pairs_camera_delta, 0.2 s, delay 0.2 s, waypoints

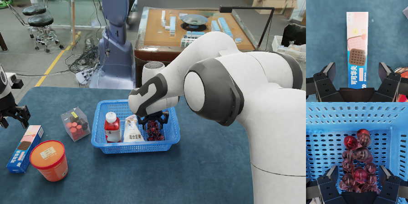R -2 114 1001, -1 75 66, 100 -2 5, 62. L -517 86 826, -2 76 66, 100 2 1, 66. Camera 771, 2 -75 -66

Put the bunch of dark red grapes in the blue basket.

R: position x=+0 y=-7 z=-6 rotation rx=+0.0 ry=-0.1 rz=-0.1 | L: position x=+0 y=+0 z=+1 rotation rx=+0.1 ry=+0.0 rz=+0.1 grip=+1
